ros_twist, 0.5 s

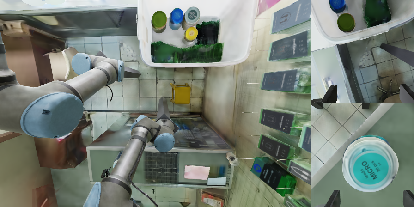R -528 -283 428, 0 0 -100, 0 -100 0, 88. L 367 403 752, 0 0 -100, -87 -50 0, 87. Camera 242 -41 1257, -18 -10 -98, 70 -71 -6

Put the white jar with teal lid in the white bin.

right_twist: {linear: {x: 0.003, y: 0.002, z: -0.047}, angular: {x: 0.00, y: 0.00, z: 0.00}}
right_gripper: {position: 0.088}
left_twist: {linear: {x: 0.000, y: 0.000, z: 0.000}, angular: {x: 0.00, y: 0.00, z: 0.00}}
left_gripper: {position: 0.088}
